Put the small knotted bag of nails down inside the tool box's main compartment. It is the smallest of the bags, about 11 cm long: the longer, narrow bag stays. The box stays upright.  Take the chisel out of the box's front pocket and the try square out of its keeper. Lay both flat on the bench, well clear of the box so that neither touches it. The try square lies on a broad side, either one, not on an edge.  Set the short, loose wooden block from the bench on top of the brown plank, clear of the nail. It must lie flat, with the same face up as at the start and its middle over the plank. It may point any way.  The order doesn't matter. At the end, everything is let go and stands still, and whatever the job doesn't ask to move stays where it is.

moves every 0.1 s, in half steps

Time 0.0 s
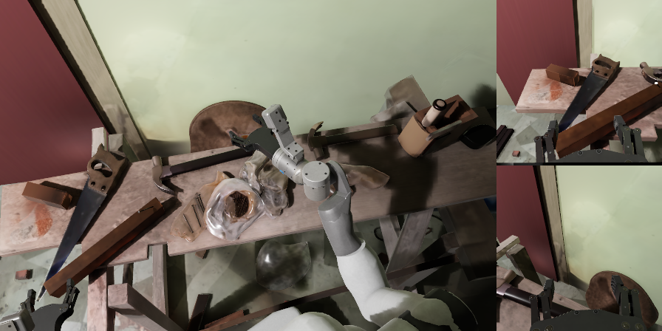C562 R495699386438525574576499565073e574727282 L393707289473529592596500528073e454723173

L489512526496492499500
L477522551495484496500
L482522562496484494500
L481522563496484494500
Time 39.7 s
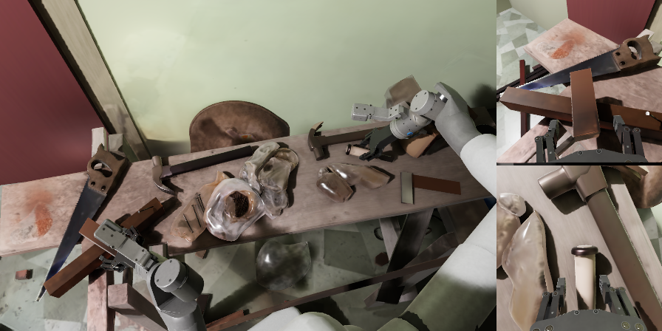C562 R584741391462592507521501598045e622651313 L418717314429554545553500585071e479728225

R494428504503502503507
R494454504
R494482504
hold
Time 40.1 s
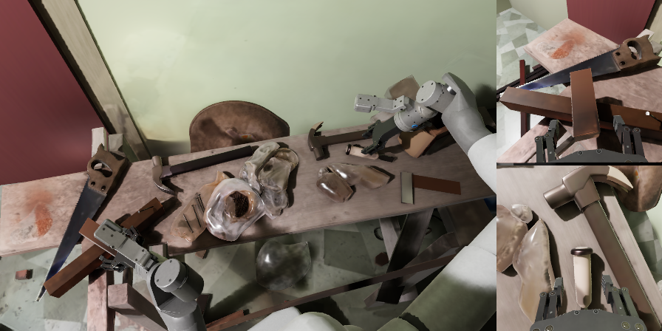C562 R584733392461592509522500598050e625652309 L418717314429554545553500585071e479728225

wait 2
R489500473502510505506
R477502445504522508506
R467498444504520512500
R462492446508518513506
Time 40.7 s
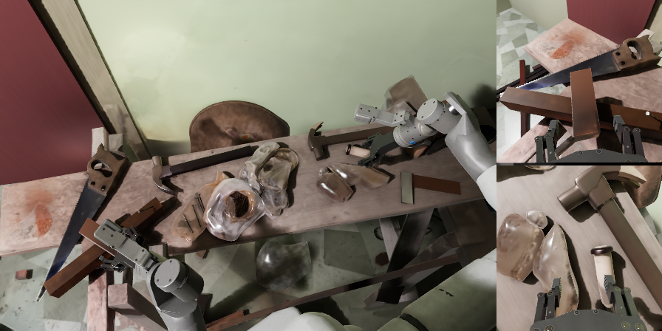C562 R581734384460590514533500594055e633660299 L418717314429554545553500585071e479728225

R466496441506524513506
R468498442504520512500
R472496443507520511507
R472500441505522510506
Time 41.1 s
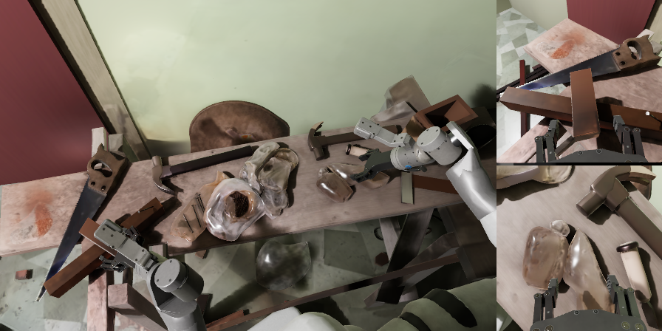C562 R575734371456586526550499586064e638675282 L418717314429554545553500585071e479728225

R474502442503518510500
R482500466502510505500
R488500474503510503507
R489500473502510505507
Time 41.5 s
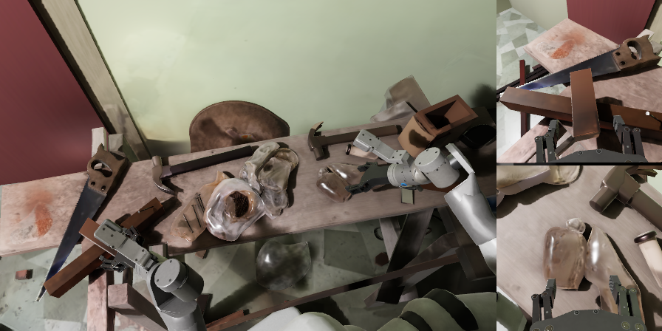C562 R572734363456584532558499581070e638682272 L418717314429554545553500585071e479728225

R485498471502510507500
R488498479503508503500
R490498481501506503500
R493500485501506503500
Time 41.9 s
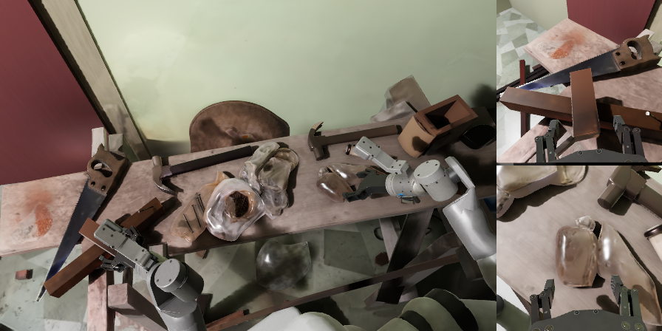C562 R570734359456582536563500578072e637686266 L418717314429554545553500585071e479728225

R494500487501506503500
R493500485501504503500e500500481
R493500485501504503500e502496482
R498504489
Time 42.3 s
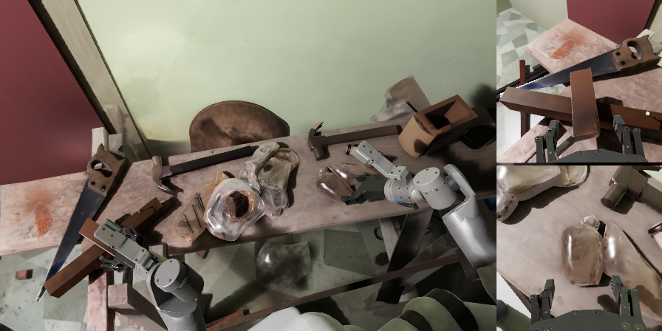C562 R569734357456581538565500576072e637688262 L418717314429554545553500585071e479728225

R500502494
R501502498
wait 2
R499514496499518502500
R500526494499534502500
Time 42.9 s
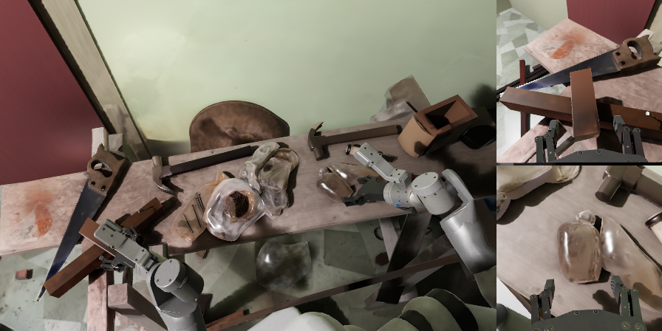C562 R570737356460582542572500569072e635691259 L418717314429554545553500585071e479728225

R489532494501534504500
R485532499501528503500e458558474
R487522500501516503500e481526489
R489518500
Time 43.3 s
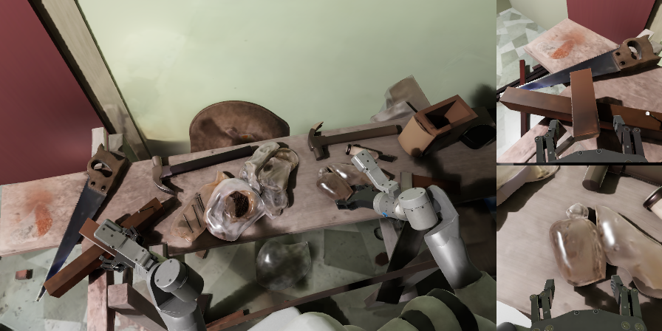C562 R568742356467581548582500557072e629701255 L418717314429554545553500585071e479728225

R490518505
R492520505
R494516506e513486511
R496514505e517478512
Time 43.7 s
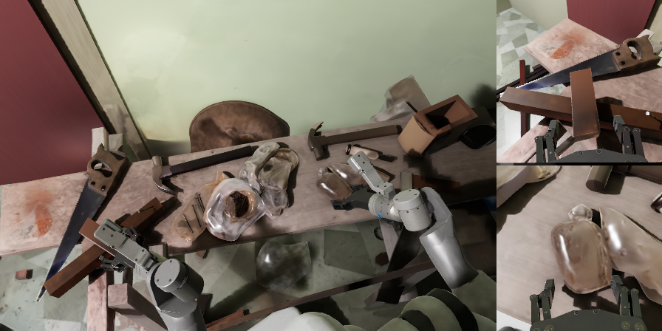C562 R567745357466580549583501556072e629701255 L418717314429554545553500585071e479728225

R500514500
R494510498
R487504500
R487500500e514484516
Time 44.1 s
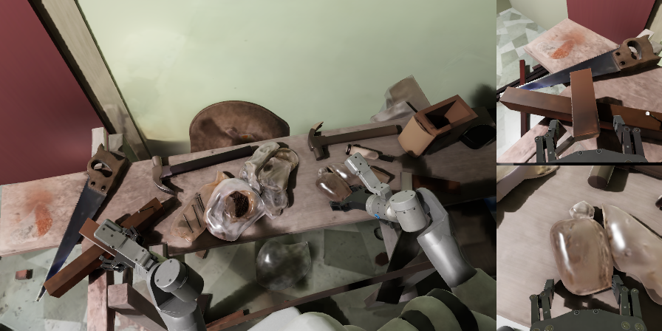C562 R565747357466581548583501556072e630700257 L418717314429554545553500585071e479728225

R490498498499500502460e514480514
R500500500499498497460
R500500500500500500460
R500500500500500500460
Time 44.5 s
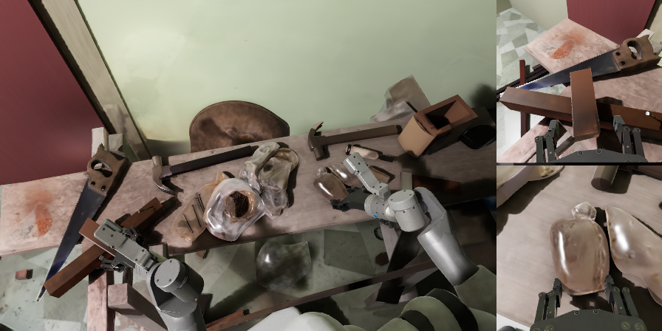C562 R565747356466581548583501556053e631697258 L418717314429554545553500585071e479728225

R500500500500500500460
R500500500500500500460
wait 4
R499472502504500501490
R499444502508498503490
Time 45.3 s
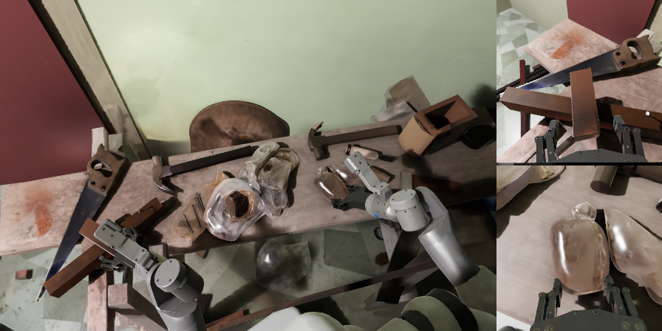C562 R565744357466580549582501557053e632697258 L418717314429554545553500585071e479728225

R499428504509498505490e517474495
R501430503509500505490e518468496
R504458506508500501490
R501486503
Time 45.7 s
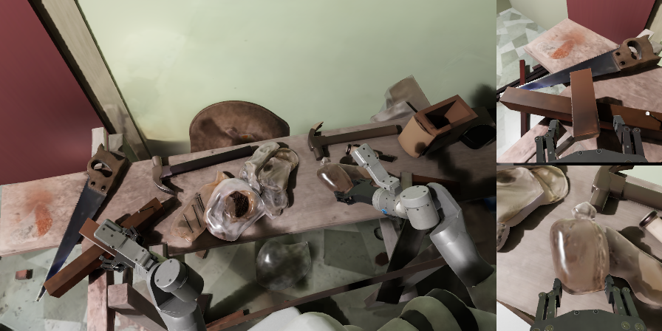C562 R565733357463577552582500557053e635692257 L418717314429554545553500585071e479728225

hold
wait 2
R528476512510488491490
R557456525519476483490
R576452530522474480490
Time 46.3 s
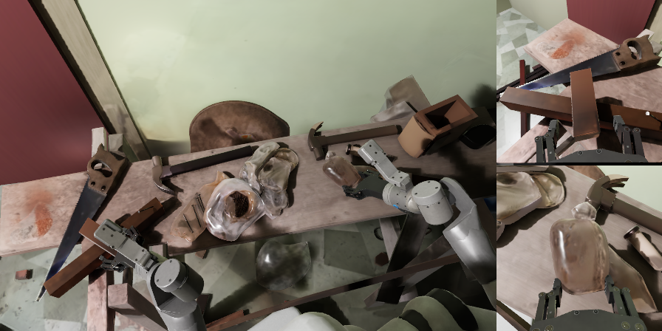C562 R571727360462574556574489566053e638683256 L418717314429554545553500585071e479728225

R580456527520476480490
R580454527520476480490
R576452530520476480490
R573456528520478480490
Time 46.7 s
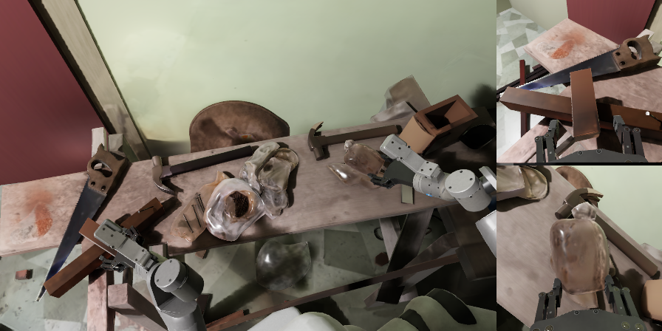C562 R585716366461570560558468575053e642672252 L418717314429554545553500585071e479728225

R569456527520478480490e499502491
R564460523518476479490e496516494
R559456525522478480490
R553460523520478480490
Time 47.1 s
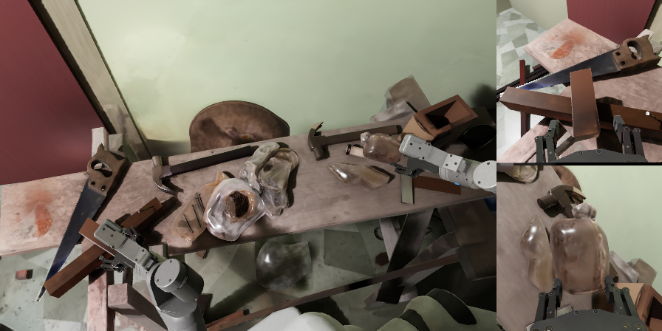C562 R597708371460567562536449578053e642672252 L418717314429554545553500585071e479728225

R551466518519478477490
R546468519519478477490e497522509
R541470515517478476490e496530511
R536466519520478480490
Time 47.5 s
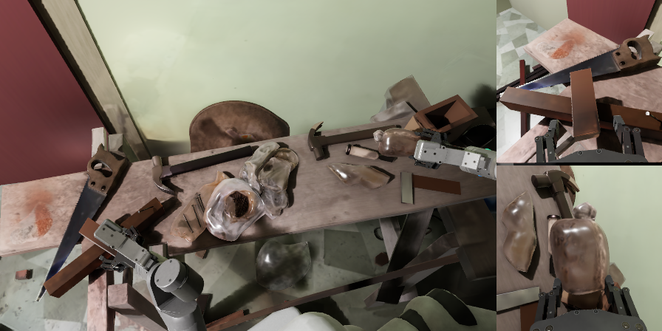C562 R605702373461566564512434575053e641673253 L418717314429554545553500585071e479728225

R536468519521476478490
R537474520517478476490
R536476519517478476490
R534478519518478474490e500506519
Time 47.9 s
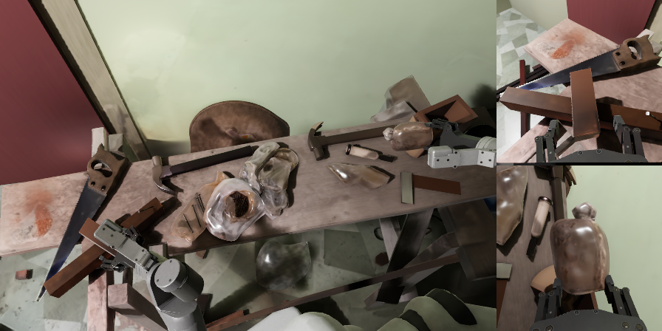C562 R612697377461565566485425565053e642672256 L418717314429554545553500585071e479728225

R536478519518478474490e499510521
R530476522519478477490
R530478523519480477490
R530480523517478476490
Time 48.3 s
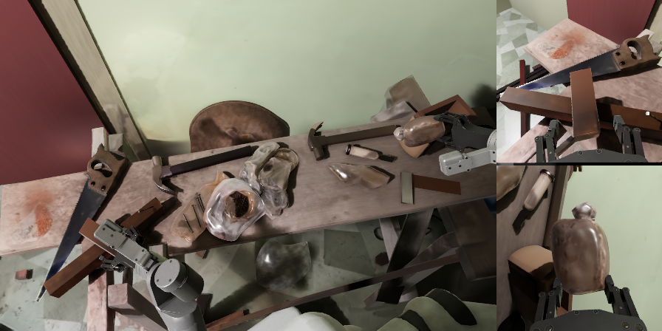C562 R618694381462564567461423550053e642673260 L418717314429554545553500585071e479728225

R528482523517478476490
R529482525519478477490
R527484527517478476490
R526484528517480476490
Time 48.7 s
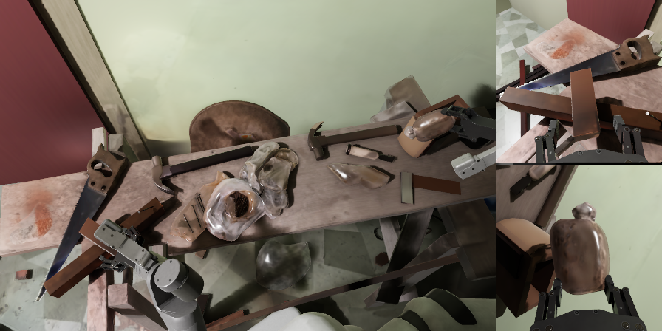C562 R624691385463563568439428532053e642673266 L418717314429554545553500585071e479728225

R522484527519478477490
R522486527517478476490
R521488529517480476490
R519488530520478475490
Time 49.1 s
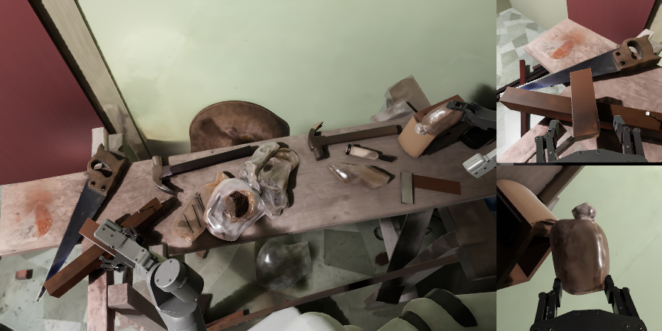C562 R630690391464562570421440512053e641674272 L418717314429554545553500585071e479728225

R519488530519478477490e500486523
R516488531516478478490e504468518
R521496529514478473490
R521498531516480474490
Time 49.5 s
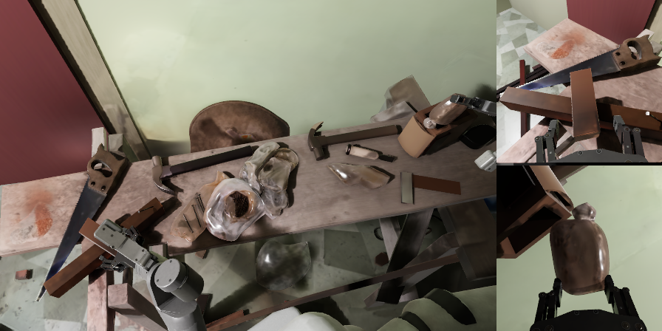C562 R633688397463560572411456491052e641670277 L418717314429554545553500585071e479728225

R521498531516480474490
R521500531515478471490e503454516
R523502532515480471490e499464521
R522506527511482474490
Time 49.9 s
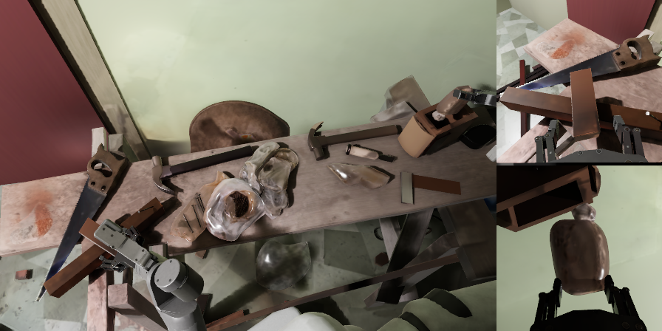C562 R637688403464559573407474475052e641664280 L418717314429554545553500585071e479728225

R517502523512484479490
R513500522511488483490
R509502512505494491490e495510515
R507500509505494493490e495512515
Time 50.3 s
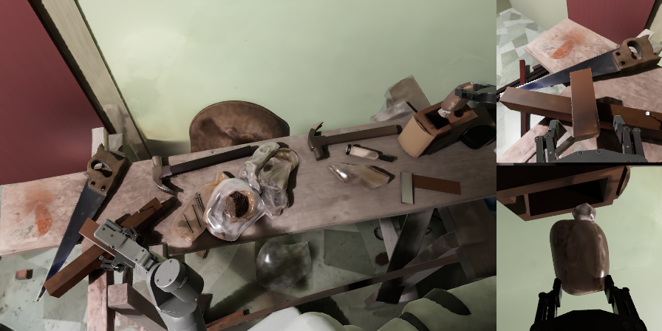C562 R640689407465559573407489465052e640662284 L418717314429554545553500585071e479728225

R503494514506492494490
R505496515508492490490
R508500513506492489490
R510502512506492489490
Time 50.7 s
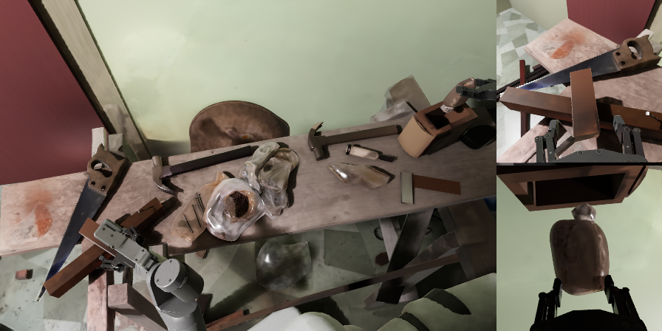C562 R641688409465558574409497459052e639662286 L418717314429554545553500585071e479728225

R507500511505496493490
R503502503
hold
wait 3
R503530497498498499490
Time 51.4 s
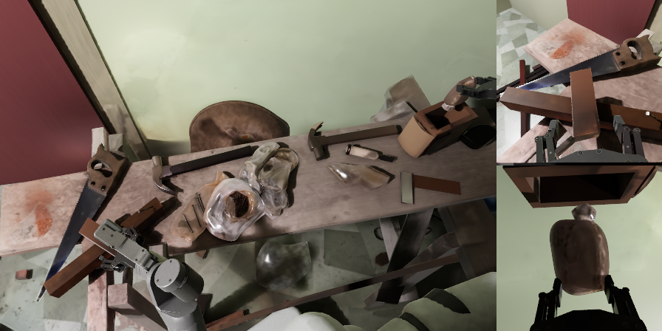C562 R641689410465557574410500457052e639662287 L418717314429554545553500585071e479728225

R502560494494498498490
R505576491492500497490
R505546493
R503548497491500495490
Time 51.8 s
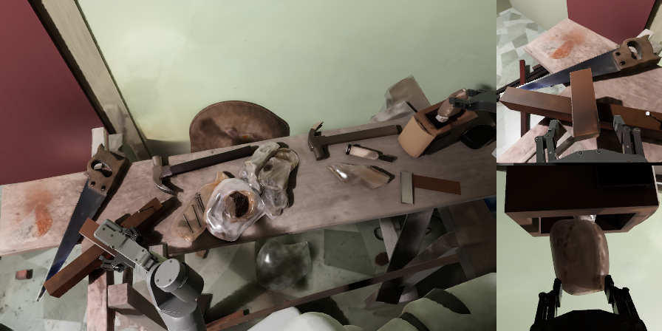C562 R642699409465560572410499456052e639662286 L418717314429554545553500585071e479728225

R499562502486500493490
R495570502484498492490
R497544501489498494490
R502536501489500494490
